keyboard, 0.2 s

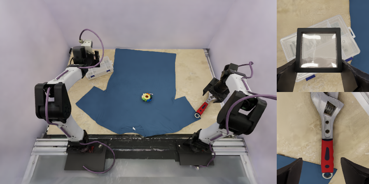R 444 768 384, 15 97 18, 72 1 -69, 66. L -293 703 612, 0 52 86, 100 0 0, 69. Camera 855, 0 88 48, 100 0 0

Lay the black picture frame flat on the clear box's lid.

R> d5 x1 L> x41
